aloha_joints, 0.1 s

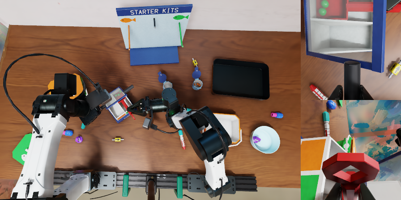R joints 31 129 51 64 -68 -95, 298 101 93, -15 98 -9, 11 11 99, 13. L joints 3 83 69 -68 18 52, 278 215 174, 16 -29 -94, -78 -62 6, 13. Camera 145 6 874, 25 1 -97, 3 -100 0
[0.052, 1.447, 1.201, -1.193, 0.322, 0.906, 0.14, 0.548, 2.250, 0.898, 1.119, -1.187, -1.661, 0.13]

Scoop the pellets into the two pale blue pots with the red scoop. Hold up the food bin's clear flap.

[0.051, 1.456, 1.207, -1.202, 0.337, 0.911, 0.09, 0.530, 2.207, 0.825, 1.195, -1.215, -1.648, 0.00]
